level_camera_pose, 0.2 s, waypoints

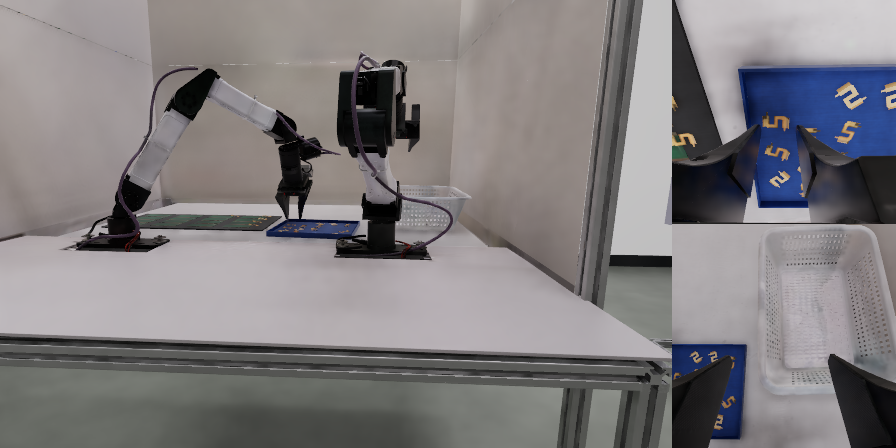R 149 -11 1114, 14 43 89, 99 0 -16, 94. L -124 185 1170, 7 91 41, 99 0 -17, 37. Camera 226, 0 18 98, 100 0 0
R537497529514543589599500484094 L469546543507591541599500483037

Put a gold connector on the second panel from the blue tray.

R537497529513543589599500485094 L468550542506591540598502480036
